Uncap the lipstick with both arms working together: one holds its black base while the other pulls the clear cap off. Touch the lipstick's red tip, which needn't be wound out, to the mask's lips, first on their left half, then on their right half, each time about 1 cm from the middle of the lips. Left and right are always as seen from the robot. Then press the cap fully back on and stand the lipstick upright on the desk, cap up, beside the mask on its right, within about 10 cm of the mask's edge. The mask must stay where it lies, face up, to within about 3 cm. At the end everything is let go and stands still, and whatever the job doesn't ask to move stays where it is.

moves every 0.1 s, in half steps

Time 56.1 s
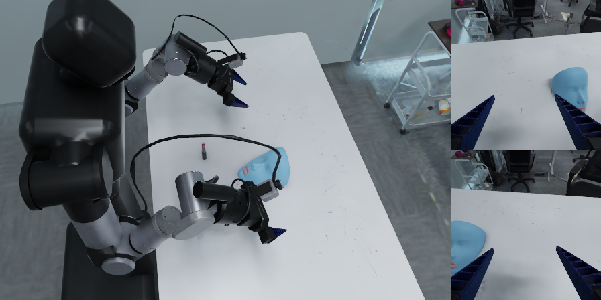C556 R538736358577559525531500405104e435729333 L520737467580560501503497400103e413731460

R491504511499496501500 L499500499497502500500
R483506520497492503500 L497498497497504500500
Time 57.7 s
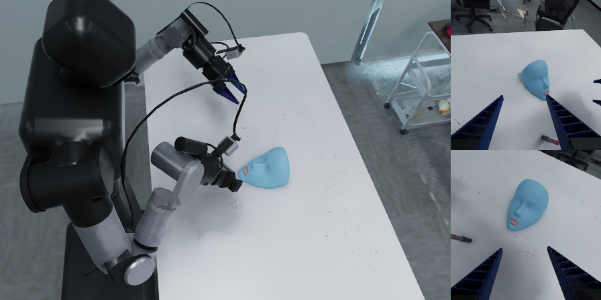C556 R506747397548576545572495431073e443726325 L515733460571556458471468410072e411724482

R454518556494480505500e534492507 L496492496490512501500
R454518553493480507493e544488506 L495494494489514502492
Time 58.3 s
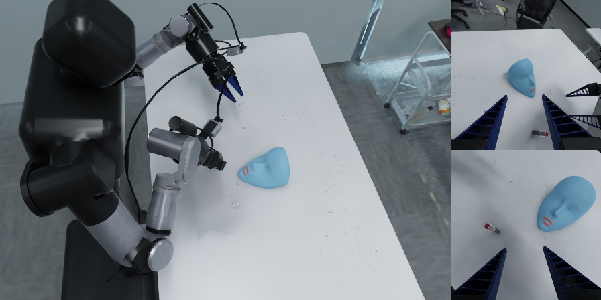C556 R492752414532582548585497447060e453725331 L513730457562550440458457420059e414722485

R457518550493480507500 L493494495489512502500
R474510531496488504500 L497496500494506503500
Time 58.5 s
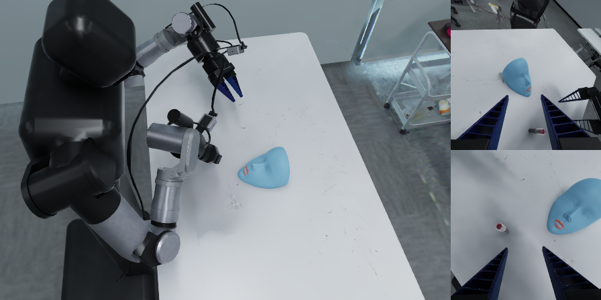C556 R488754418528583548588498453058e456723334 L512730456560549436456454423056e415721486

R479508525497490503494e534484507 L497498500496506501495
R475510529496488504494e542480508 L497496497494506500495
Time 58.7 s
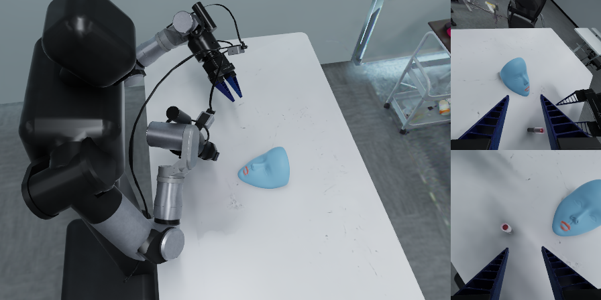C556 R486755421525584548590499456054e459722335 L512730456558548434454452425053e416721486

R476510527496488501500 L499496499496504501500
R479508525497490503500 L499496499497504500500
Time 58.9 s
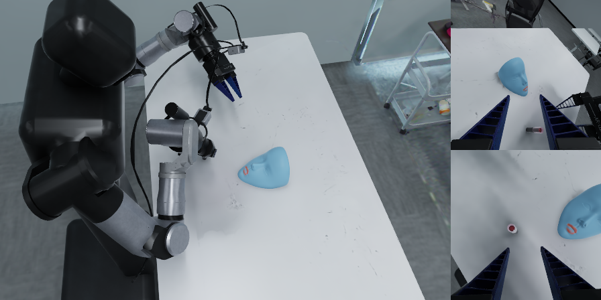C556 R483756424522585548591499460052e462721336 L511729455557547432453451427052e416721486

R483508520497492503500e531482507 L499496499497504500500
R488506516e538476503 L497498500497504500500
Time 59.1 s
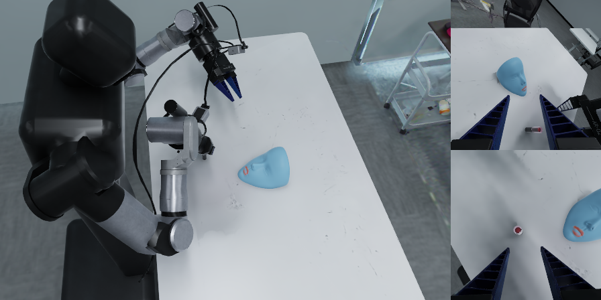C556 R482756426520585548592500461052e464719338 L511729455556546431452450428052e417720487

R497504506
R494504505499496501500
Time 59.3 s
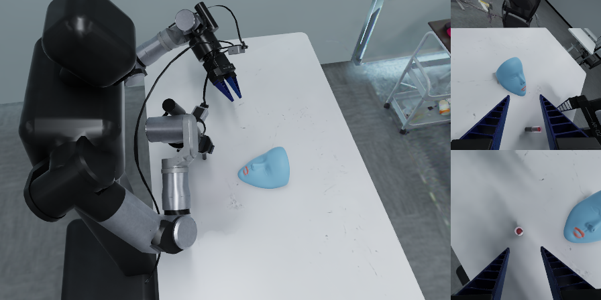C556 R481756426520586548593500462052e466718338 L511729455555546430451450428052e417720487

R493504507 L500498500499502501500
R492502510499496501500e528480501
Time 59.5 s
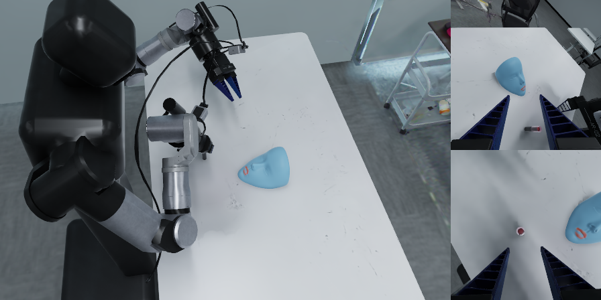C556 R480757427518586548593500463052e467717338 L511729455555546430451449429052e417720487

R492504510e534476499
R497504506499496499500 L499498499497502500500
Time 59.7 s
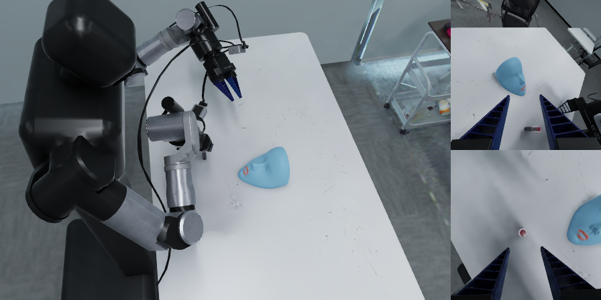C556 R480757428518586548593500464052e470715338 L511729455555545429451449429052e417720487

R493504507
R497502503
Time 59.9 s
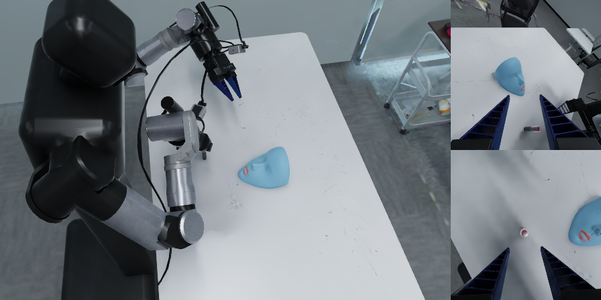C556 R479757429518586548594500465052e471715339 L511729455554545429451449430052e417720487

Re511490501
Re511490498
